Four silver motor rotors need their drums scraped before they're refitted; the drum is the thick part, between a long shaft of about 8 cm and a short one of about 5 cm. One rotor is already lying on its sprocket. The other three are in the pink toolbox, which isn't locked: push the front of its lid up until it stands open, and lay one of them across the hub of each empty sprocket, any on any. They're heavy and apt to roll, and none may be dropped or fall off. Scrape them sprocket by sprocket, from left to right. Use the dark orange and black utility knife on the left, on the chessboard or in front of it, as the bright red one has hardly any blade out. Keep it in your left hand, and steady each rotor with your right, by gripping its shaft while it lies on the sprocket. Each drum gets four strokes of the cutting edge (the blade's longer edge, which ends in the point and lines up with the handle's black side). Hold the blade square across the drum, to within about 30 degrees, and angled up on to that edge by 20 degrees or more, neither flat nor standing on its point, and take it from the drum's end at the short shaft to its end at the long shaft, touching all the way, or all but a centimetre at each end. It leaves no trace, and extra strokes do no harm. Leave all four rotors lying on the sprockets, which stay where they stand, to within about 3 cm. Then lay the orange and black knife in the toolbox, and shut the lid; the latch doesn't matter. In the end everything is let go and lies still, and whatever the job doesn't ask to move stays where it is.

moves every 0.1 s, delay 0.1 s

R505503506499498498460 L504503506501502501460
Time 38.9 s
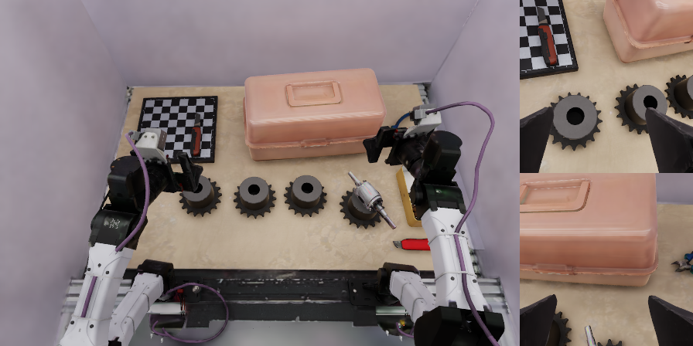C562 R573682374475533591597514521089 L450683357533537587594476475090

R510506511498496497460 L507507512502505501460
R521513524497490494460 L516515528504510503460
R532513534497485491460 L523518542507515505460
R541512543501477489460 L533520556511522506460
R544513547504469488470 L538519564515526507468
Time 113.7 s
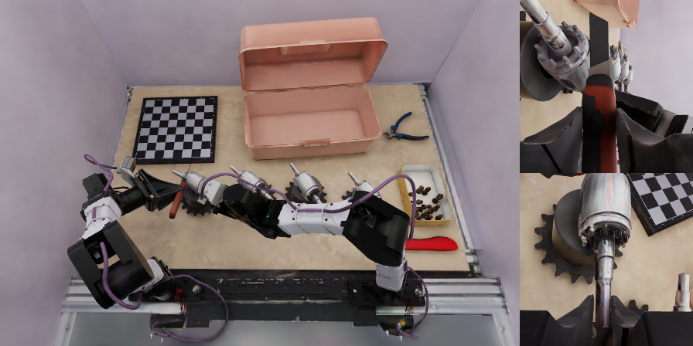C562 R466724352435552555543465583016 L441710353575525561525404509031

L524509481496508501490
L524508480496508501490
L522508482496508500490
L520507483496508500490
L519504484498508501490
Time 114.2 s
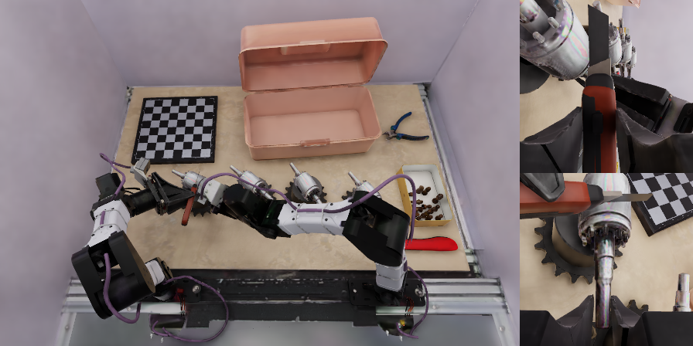C562 R466724352435552555543465583016 L449710348581525553527404505031

L518501485500508502490
L511490490508505505490
L503478495516501508490
L488478505515494508490
L476483513510489506490
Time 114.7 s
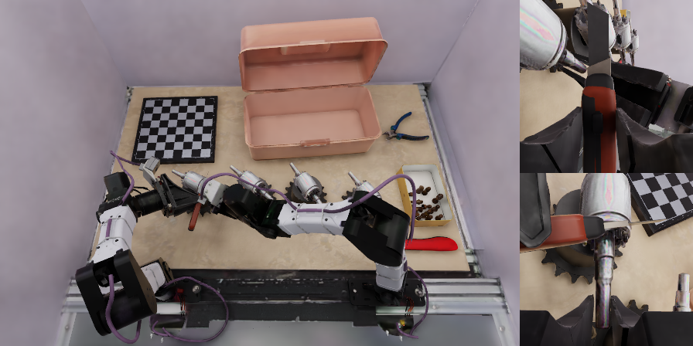C562 R466724352435552555543465583016 L455707344584525549532405493031

L467494520501486502490
L464500524496486499490
L468503521494489498490
L472505518493491497490
L480504514495494498490
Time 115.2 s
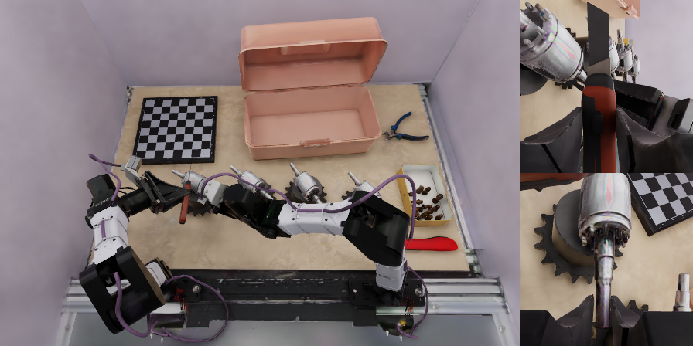C562 R466724352435552555543465583016 L445706350575525561532405500031

L485504510496496498490
L491502507498498500490
L492499506
L493497506
L493497505
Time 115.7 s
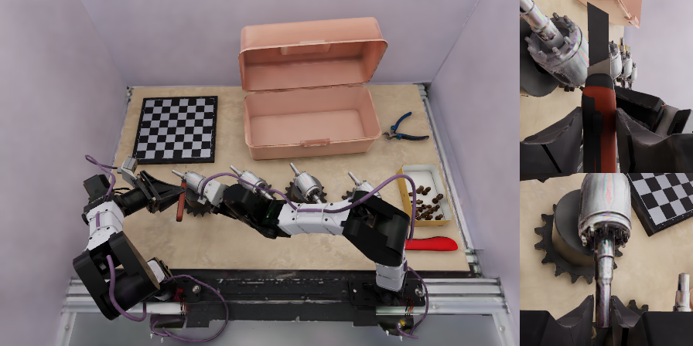C562 R466724352435552555543465583016 L442708352574526562529404506031

L493497505
L493497505
L494497504
L497499502
hold
hold
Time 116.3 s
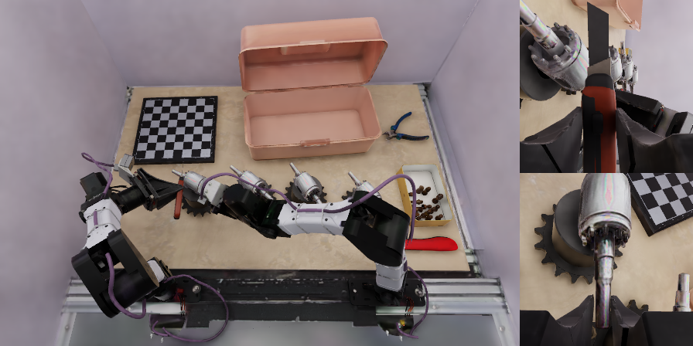C562 R466724352435552555543465583016 L440708353573527563530405505031

hold
L506500496500502500490
L512499492502504501490
L523500484503507501490
L532501477504510502490
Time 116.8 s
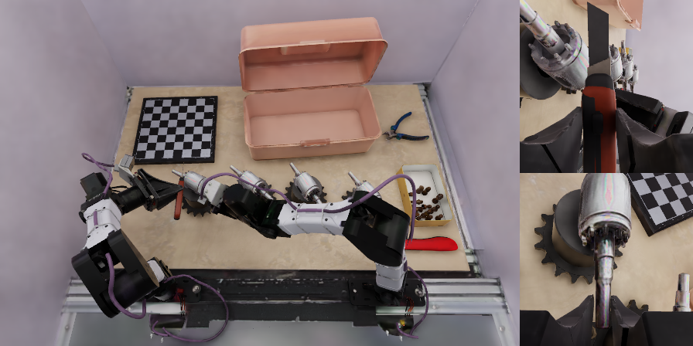C562 R466724352435552555543465583016 L441707352573527563531405505031

L538504471504513502490
L537506471503513501490
L529509477499511499490
L524511482496510498490
L516513489492507496490
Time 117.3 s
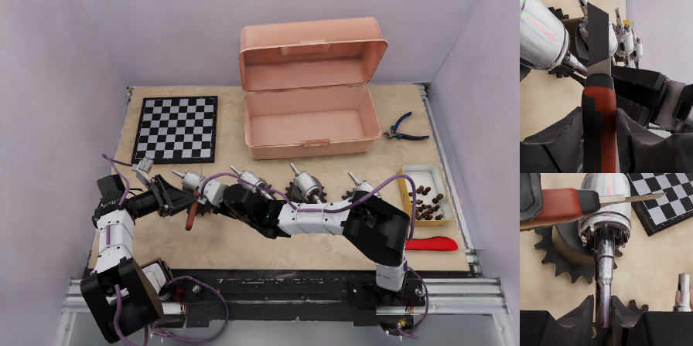C562 R466724352435552555543465583016 L453707344581526552534406493031

L511516492489505495490
L507517495489502495490
L504515496490501495490
L504510495493501497490
L504508495495501498490
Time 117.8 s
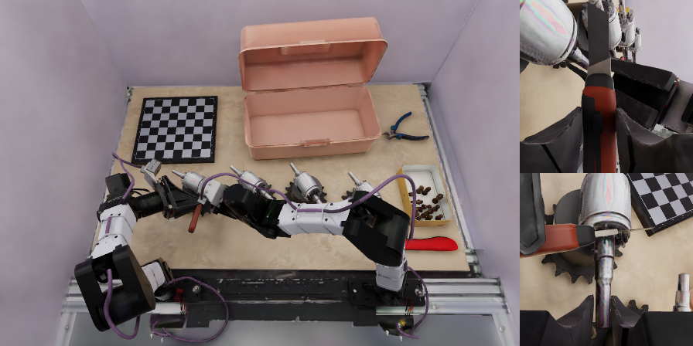C562 R466724352435552555543465583016 L455710344584527546530405501031

L504505495497501498490
L504504495
L504504495
L505504494
L504504495
L503503496
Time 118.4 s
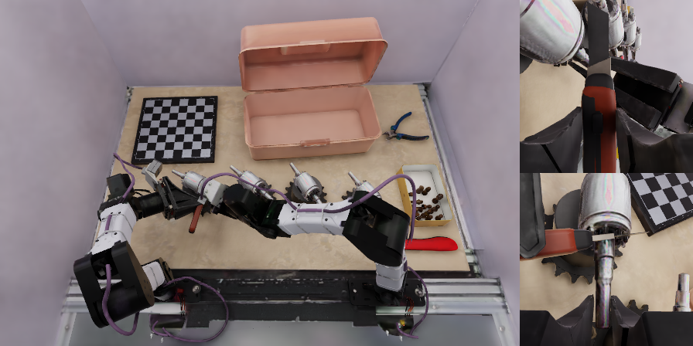C562 R466724352435552555543465583016 L455711343585527545529404503031

L501501498
hold
hold
hold
hold
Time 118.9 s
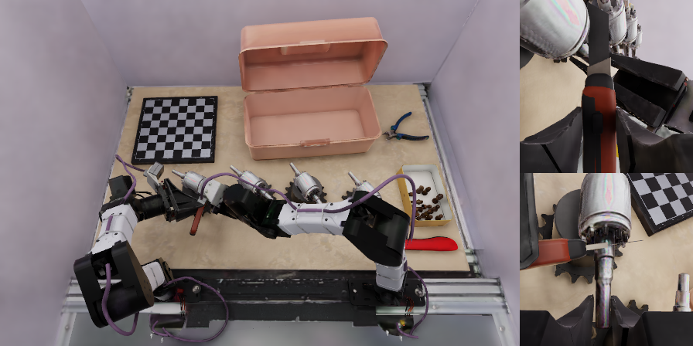C562 R466724352435552555543465583016 L456712342585528545529404504031

hold
L496498503501498500490
L492498505501496500490
L489497507501494500490
L485496509502492501490
L484495509502492501490
L481495511503491502490
L480495513504491503490
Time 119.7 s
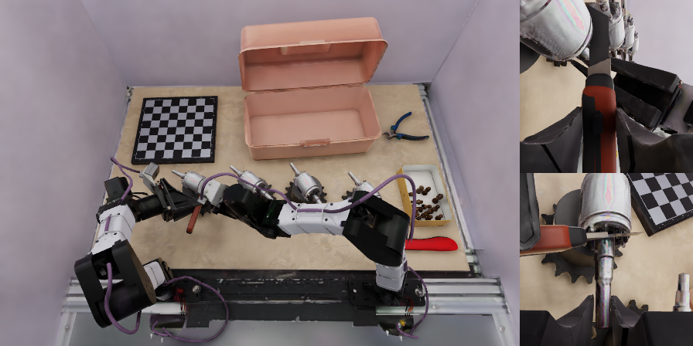C562 R466724352435552555543465583016 L453711343583526549527404506031

L479495514504491504490
L481496513504493505490
L484497512503494506490
L491495509506497507490
L496492506508500509490
